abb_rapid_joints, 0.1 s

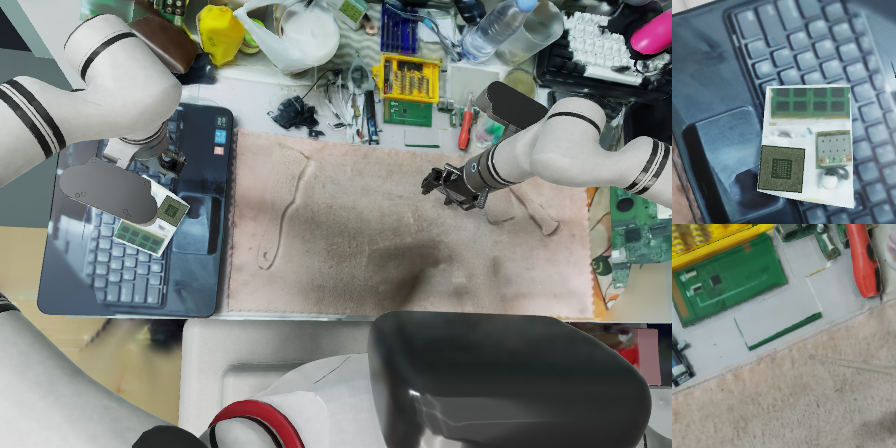R joints 63 79 -147 -88 -101 -73 266, 309 -170 64, 0 0 -100, -36 -93 0, 36. L joints -46 -64 134 92 98 78 -23, 312 279 97, -1 0 -100, 37 93 -1, 20. Camera 133 201 858, 14 -24 -96, 2 -97 24
T_ROB_R: MoveAbsJ [63.0,79.0,-146.7,-88.3,-100.7,-73.3,265.7], vmax, fine, tool0;
T_ROB_R: g_MoveTo 35.9;
T_ROB_L: MoveAbsJ [-46.4,-63.9,133.5,91.6,97.8,78.2,-22.8], vmax, fine, tool0;
T_ROB_L: g_MoveTo 19.6;

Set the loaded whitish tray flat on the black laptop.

Stop;
